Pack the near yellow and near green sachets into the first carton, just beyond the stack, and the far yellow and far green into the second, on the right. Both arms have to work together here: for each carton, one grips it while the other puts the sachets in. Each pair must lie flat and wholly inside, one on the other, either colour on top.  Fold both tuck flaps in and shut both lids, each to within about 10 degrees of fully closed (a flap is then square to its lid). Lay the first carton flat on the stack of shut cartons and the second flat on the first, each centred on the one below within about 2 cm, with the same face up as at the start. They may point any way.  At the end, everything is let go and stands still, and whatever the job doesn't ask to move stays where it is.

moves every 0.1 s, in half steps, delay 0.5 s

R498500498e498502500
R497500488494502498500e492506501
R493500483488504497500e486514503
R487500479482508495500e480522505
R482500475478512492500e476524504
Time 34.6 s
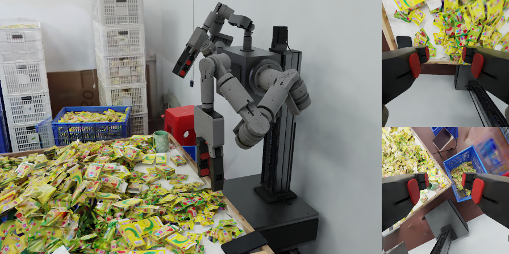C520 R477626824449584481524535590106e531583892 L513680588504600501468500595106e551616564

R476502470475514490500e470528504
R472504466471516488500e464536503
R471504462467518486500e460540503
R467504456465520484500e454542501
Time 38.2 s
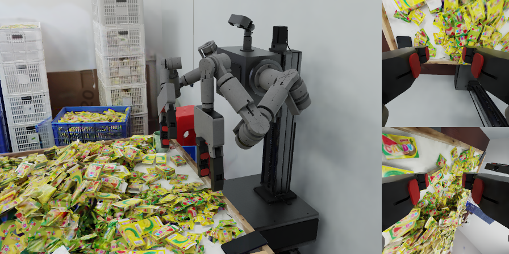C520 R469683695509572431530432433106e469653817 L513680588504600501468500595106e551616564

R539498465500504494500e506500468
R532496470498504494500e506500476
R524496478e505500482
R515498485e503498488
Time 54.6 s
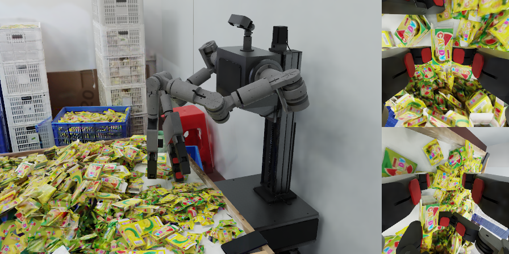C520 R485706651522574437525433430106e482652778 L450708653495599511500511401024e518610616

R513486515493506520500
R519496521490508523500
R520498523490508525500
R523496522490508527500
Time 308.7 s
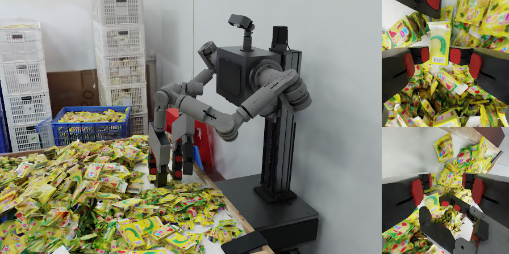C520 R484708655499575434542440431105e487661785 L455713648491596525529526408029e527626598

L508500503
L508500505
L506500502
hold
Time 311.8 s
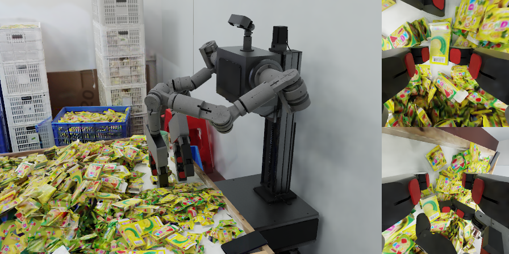C520 R488708651516581443526441424106e485650772 L459715648502596529531527409030e523619603

hold
hold
R496500498497504508500
R490500495497508514500
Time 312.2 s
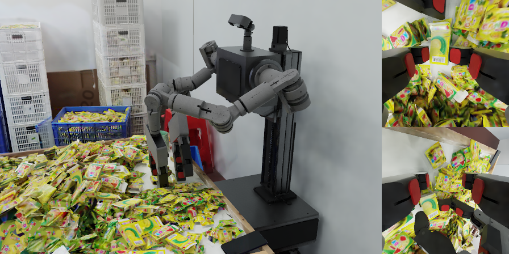C520 R487707651514581442527441424106e485650772 L459715648502596529531527409030e523619603

R486500495497510512500
R488498493497510512500
R488498493497510512500
R488498493497508512500
R486500495497508512500
R486498493497508512500
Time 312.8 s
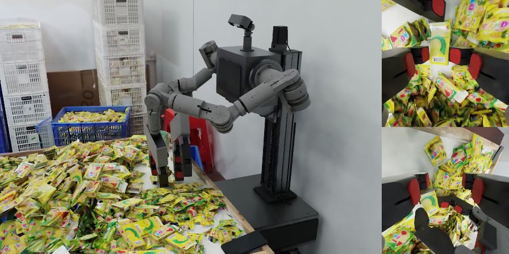C520 R485707650506580441528442424106e486652773 L459715648502596529531527409030e523619603

R492498495499506508500
hold
hold
hold
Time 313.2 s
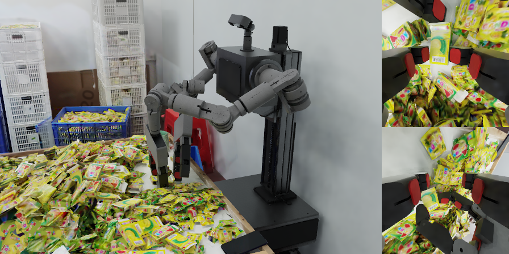C520 R482707649495579439528442423106e489655773 L458715648502596529531527409030e523619603

hold
R506494502500498498500
R510488505
R519494509503494484500
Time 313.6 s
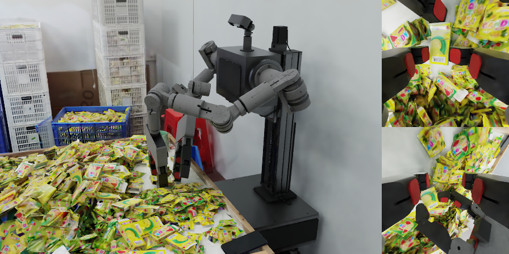C520 R482707648490578439528443423106e491656772 L458714648501596529530527409030e523619603

R525502514506490472500
R521506510504490474500
R516510507504490478500
R508510503503492484500
R500512500503494490500
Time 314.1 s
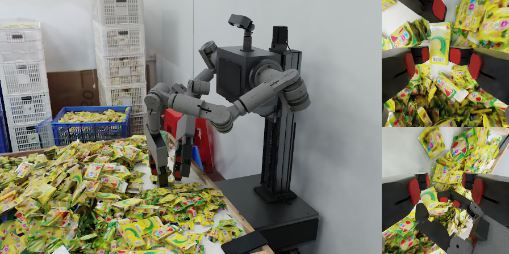C520 R483705648493579439528443423106e491655772 L458714648502596529531527409030e523619603

R496508500
R490502497
R488500497
R488500497
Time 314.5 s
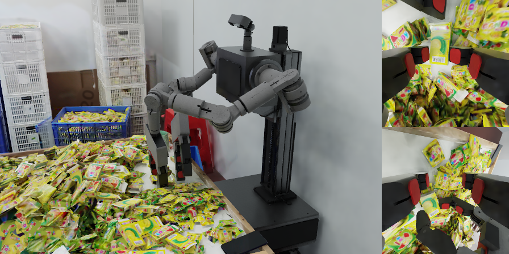C520 R486707650510581442524441423106e486651772 L458714648502596529531527409030e523619603

R490500495500502502500
R490498495500504506500
R490498495497506508500
R490498495497506510500
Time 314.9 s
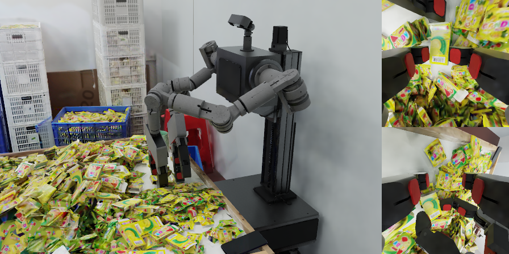C520 R485708650514581443524441423106e485650772 L458714648502596529531527409030e523619603

R492500497497506510500
R492498497497504510500
R496500500
hold
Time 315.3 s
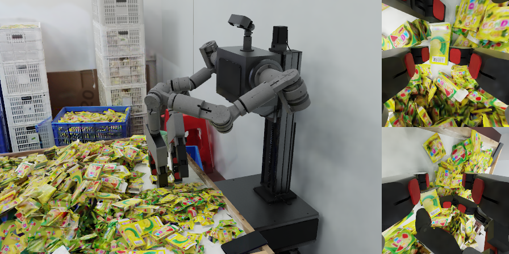C520 R482708649511581442524441423106e484649772 L458714648501596529531527409029e523619603

hold
hold
R510496507498502500500 L500500500
R521492511 L498498498
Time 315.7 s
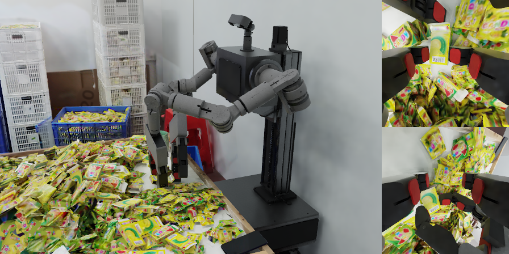C520 R481708649504580440525441423106e486652773 L458714648501596529531527409029e523619603

R523480520498500494500 L498494498
R516470525499500492500 L496494498
R512464531501502490500 L496488498
R510460533501502488500 L498482496
R507478521501500492500 L500480496
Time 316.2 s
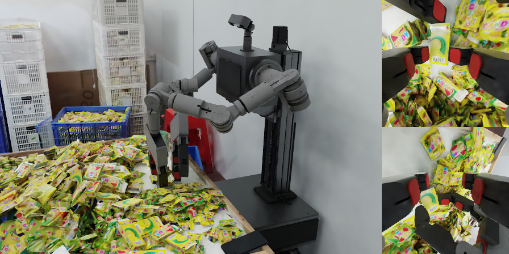C520 R483706649503579439526440424106e487653773 L458714648502596529531527409029e523619603

R504494506 L500478498
R502500500 L500486500
hold
hold
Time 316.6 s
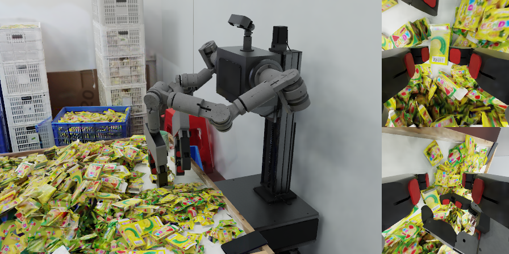C520 R485700654507579438522439424106e486654775 L458713648502596529531527409029e522617603

hold
hold
R497484512500502498500 L508478501500490498500
R494468526500506496500 L518454499498482494500
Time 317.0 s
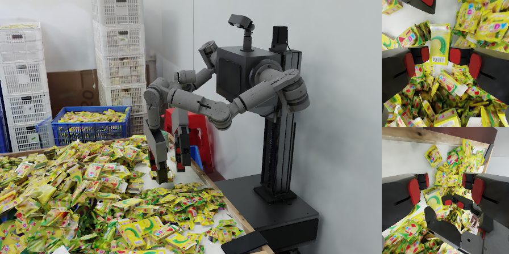C520 R486697656508578438520438424106e485653775 L458709648502596529530528409029e522616602

R492464530500506496500 L522456504503476490500
R492464530500506496500 L522466504507470486500
R492466528500506496500 L526472506511464485500
R490466527500508496500 L532476508513458481500
R488464523498510496500 L528478508515458483500
R489464517498510498500 L526484508515462483500
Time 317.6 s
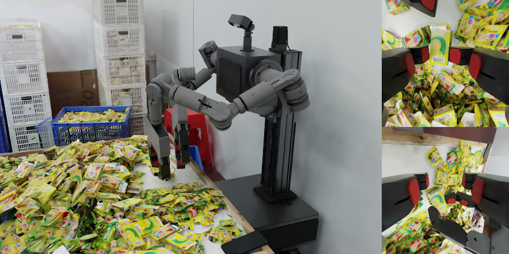C520 R485693659508578438517438424106e484652776 L460703649502595530539527412029e523616601

R485462513498510498500 L524490508517464485500
R483460511498512498500 L524494508519464485500e536558474
R483460509498512500500 L521498510523464488500e544566477
R483462507498512500500 L519500511525464488500
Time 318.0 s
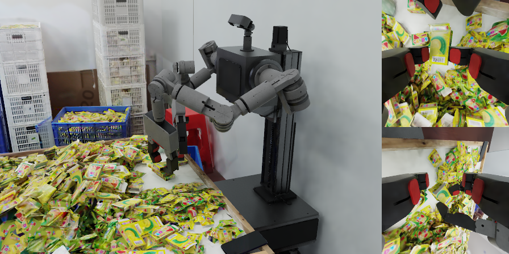C520 R483686665507578438511437423106e482651776 L466697650503592539565527429029e525618596

R482462505496514500500 L521502510525466488500
R484462505496514500500 L523504510525466488500
R483462507498514500500 L517504509525470490500
R481460507498512500500 L517506511527476490500
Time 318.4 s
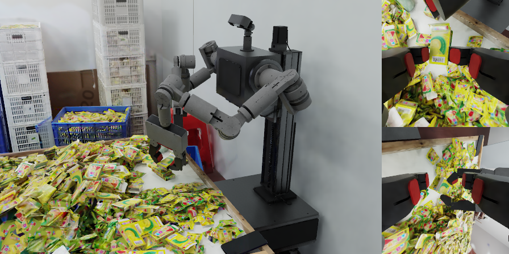C520 R480677668504577436504436423106e481648775 L471694652501585552585527454029e532628590

R490478503498506500500 L513508509531482490500
R498496502 L509506509533486492500
R500500500 L505506508532488494500
L506506506534490496500
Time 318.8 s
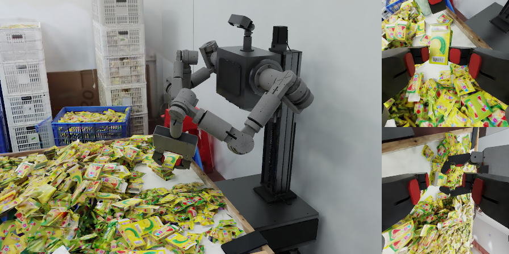C520 R476669669497575434496434425106e480645772 L475694654493575566595525482029e544642586

L506506506534492496500
L506506506532492496500
L504504504518494497500
hold
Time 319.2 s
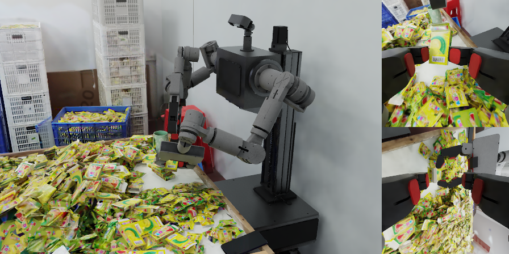C520 R475665670494574433493433426106e480643771 L477695656487558580598520501029e554651585

hold
hold
hold
R498488464498502502500
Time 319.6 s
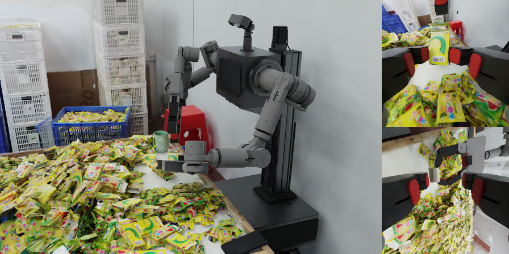C520 R475665670494574433493433426106e480643771 L479697657483539590598516511029e559655586

R497476428
R498486418
R497502422
R496514440
R495524456
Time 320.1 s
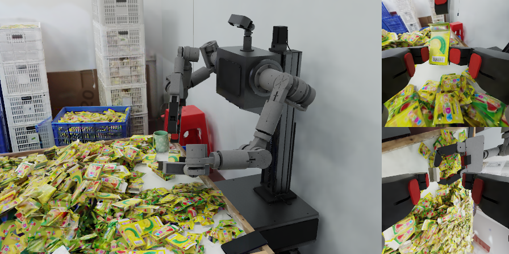C520 R474665669494575434493434426106e480642770 L479697657483538591598515512029e560655586

R498522476
R500520494
R501514508
R503506516
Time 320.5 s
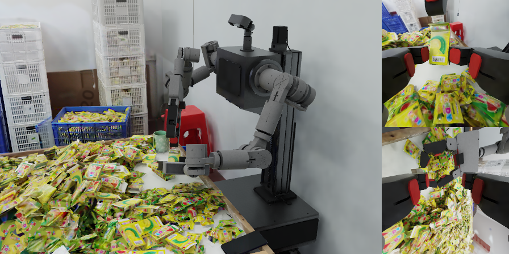C520 R474664653493574433492433426106e481637764 L479697657483538591598515512029e560655586

R502498524
R502492530498500500500
R502496534
R503500536496500500500
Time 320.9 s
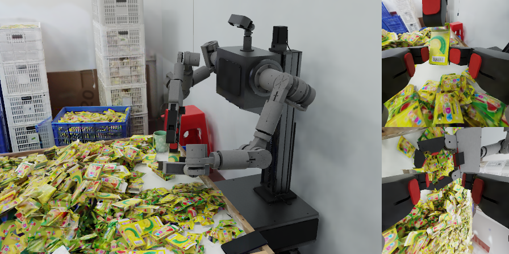C520 R474668648493574433493433426106e482638764 L479698657483538591598515512029e560655586

R504506534494500500500
R504510534492500501500
R503510520
R500504506
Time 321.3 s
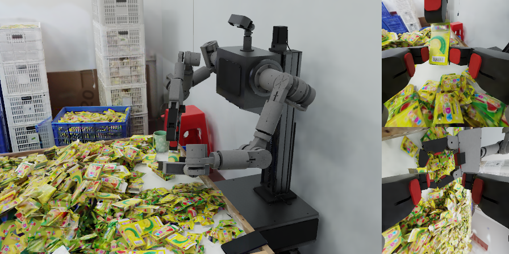C520 R474667653493573432493432427106e482642767 L479697657483538591598515512029e560656586

hold
hold
hold
R502508506486500501500
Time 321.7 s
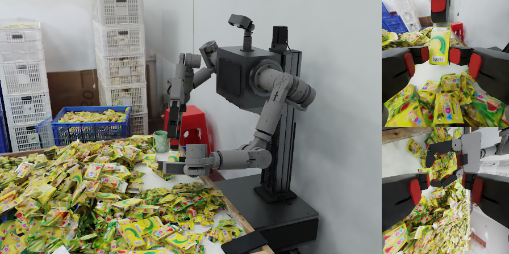C520 R475668661493570429493429430106e483648772 L479697657483538591598515512029e560656586

R501516514474500500500
R501520516474500500500
R503522514478500500500
R499520514482500503500
R499516510486500501500
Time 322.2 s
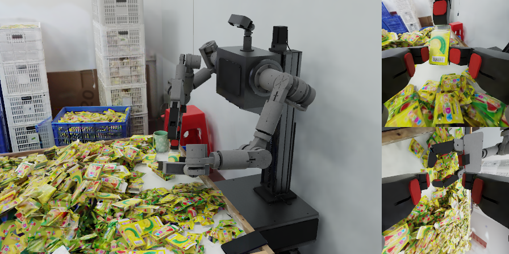C520 R475668661493568427494427432106e484651776 L479697657483538591598515512029e560656586

R501516508490500499500e548530537
R502514504492500501500e544522525
R500508502
hold
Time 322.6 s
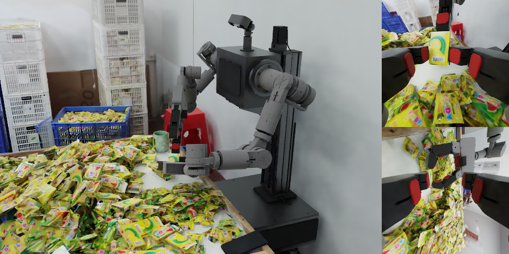C520 R476673664493555417495416446106e493666793 L479697657483538591598515512029e560655586

hold
hold
R498504502
R496508504500502498500
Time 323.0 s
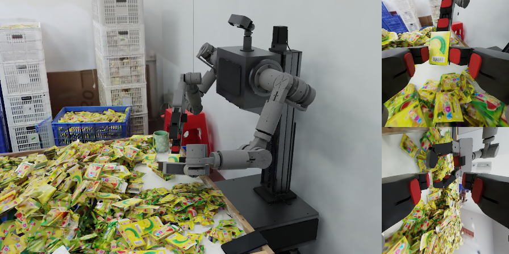C520 R476675665492548413495412452106e501673802 L479698657483539591598515512029e560655586

R498510504498502500500
R500510502
R501508508494500500500e537514523
R501508516490500499500e547518539
R501514514488500501500
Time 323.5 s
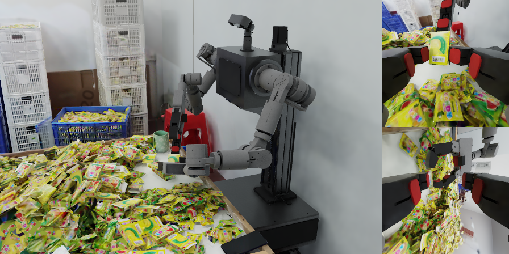C520 R475675665492547412495412453106e502673803 L479698657483539591598516512029e560655586

R501518508486500501500
R500520496488500501500
R497514484492500501500
R499508490
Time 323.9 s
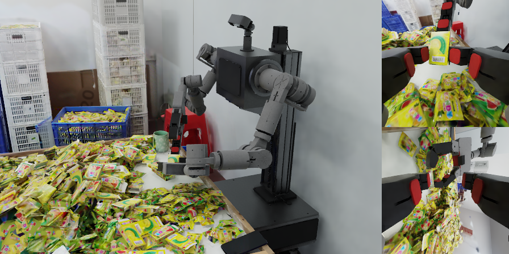C520 R475676666491544411495410456106e507675807 L479698657482539590598516512029e560655586

Re512502497
Re512502497
hold
hold
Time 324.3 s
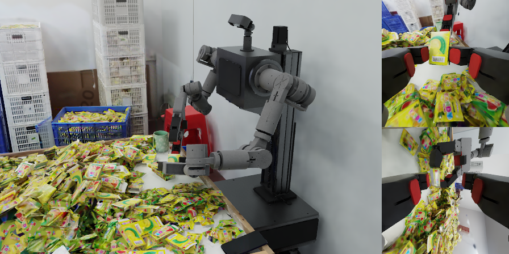C520 R475681667491537408496407463106e516678817 L479698657483538591598516512029e560655586

hold
R500498494498500500500
R503494490496500498500
R502492494
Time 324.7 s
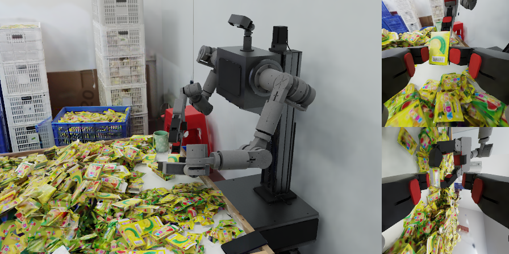C520 R474681667491536407496407464106e517678816 L479698657482538591598516512029e560655586

R502490498
R500488502
R500488504
R502488506e511500491
R501488508e513500491
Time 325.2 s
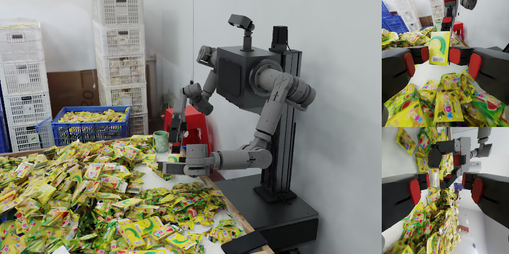C520 R475681666491535407496406465106e518678816 L479698657483538591598516512029e560655586

R501490508
R502490506
R502494504
hold
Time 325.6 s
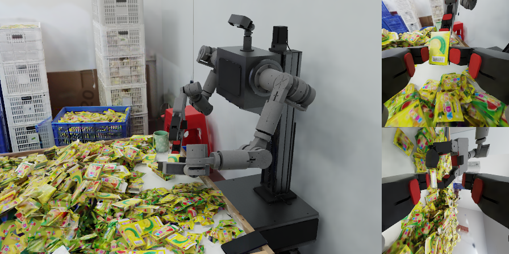C520 R475679666491535407495406466106e518678815 L479698657483538591598516512029e560655586

hold
hold
hold
R498498504
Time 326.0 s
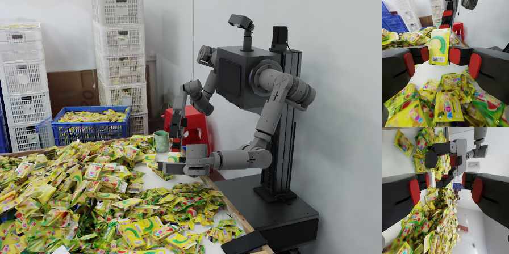C520 R475676667491534407496406466106e518678814 L479698657482538591598516512029e560655586

R497496510502502500500
R499490510506502500500
R501484508508500501500
R498488502508500501500
R498494494e493496461
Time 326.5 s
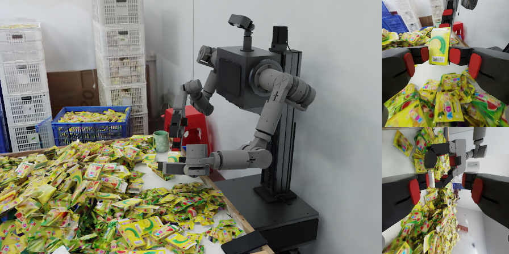C520 R475676667491534406495406466106e518678814 L479698657482538591598516512029e560655586

R499496490504500500500e500496464
R501498492
R500498496
hold
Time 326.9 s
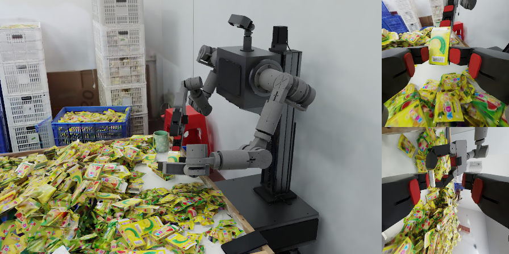C520 R476674669491538408495408462106e516677811 L479698657482538591598516512029e560655586

hold
hold
R498500498
R496500496
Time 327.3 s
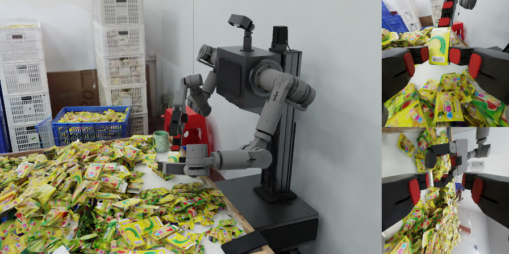C520 R475673668491541409495409459106e514677806 L479698657482539591598516512029e560655586

R496498496
R496498496
Re505498484
Re505498486
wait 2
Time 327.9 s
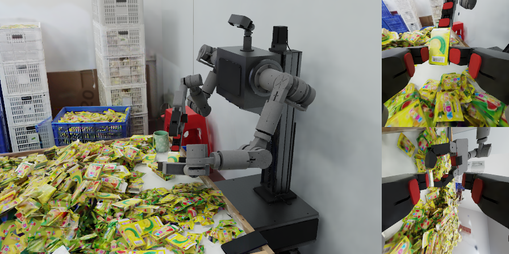C520 R475673668491541409495409459106e514676805 L478698657482538591598515513029e560655586

hold
R498492502504500498500
R496488502506500498500
R496488494508500501500
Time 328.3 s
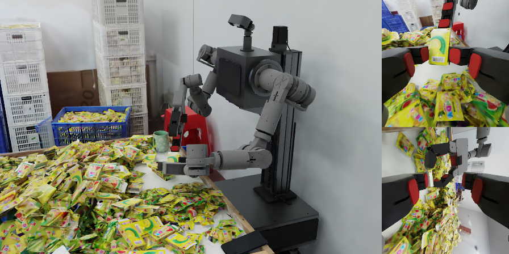C520 R475673667491541409495409459106e514676803 L478698656482538591598515513029e560655586

R499486488508500501500
R499492486
R499498484504500498500
R499504486e498490472 L500500500500500500495
R499506488502500500500e503494480 L500498500500500500495
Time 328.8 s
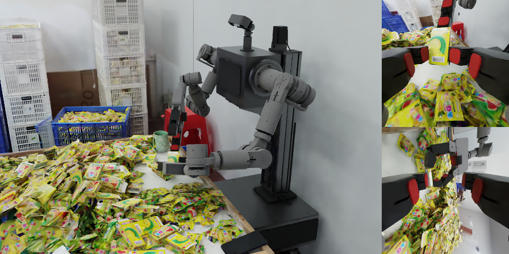C520 R474672667491544411494410456106e511675800 L478698656482538591598515513029e560655586

R499506490 L500498500500500500495
R499506492502500500500 L500500500500500500495
R498504496 L500500500500500500495
L500500500500500500509
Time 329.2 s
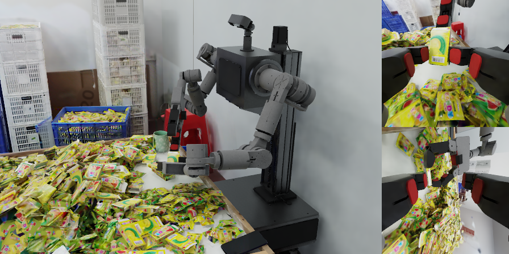C520 R474671664491548413494412453106e507672794 L478697656482539590598516513027e560655586

hold
hold
R502498504
R501500510
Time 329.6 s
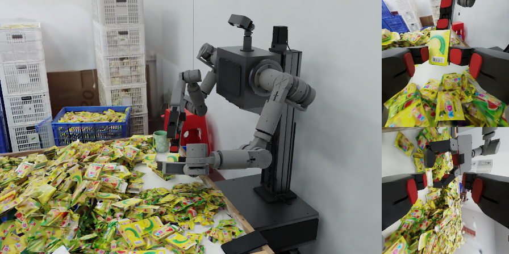C520 R474673663491549413493413451106e508672791 L478697656482539590598516513025e560655586

R503498514
R503492518
R503490520
R503486520
R501494512
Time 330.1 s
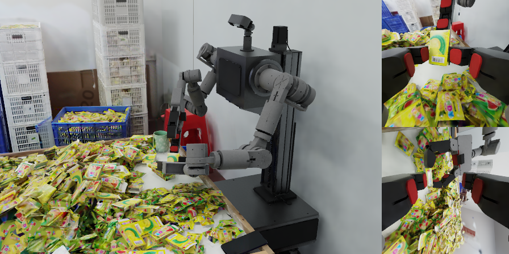C520 R474672663491549413493413451106e508672791 L478697656482539590598516513025e560655586

hold
hold
hold
R501496490506502498500
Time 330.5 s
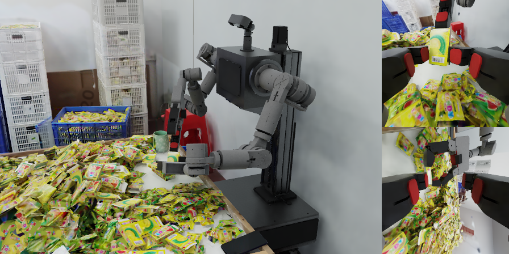C520 R474669666491548413494412452106e507672792 L478697656482539591598516513025e560655586

R502490478512506499500
R500490474512504499500
R500494474510502499500
R502502478508502501500
R499510484506500500500e466484496
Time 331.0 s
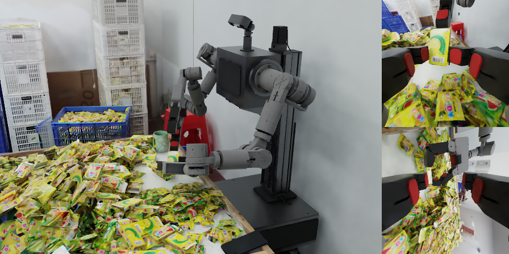C520 R474669667491549413494413451106e506671791 L478697656482539591598516513025e560655586

R501512490e465492510
R498514494502500498500
R500512496
R500510496
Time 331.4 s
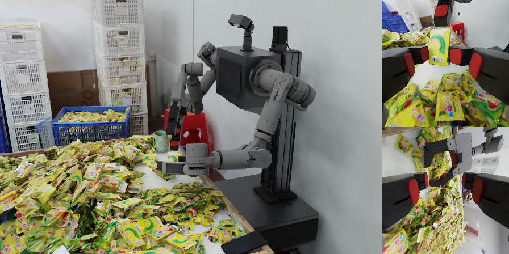C520 R474667662489556418491417445106e501665781 L478697656482539591598516513025e560655586

R500506498e489500509
R500500500e487498507
hold
hold
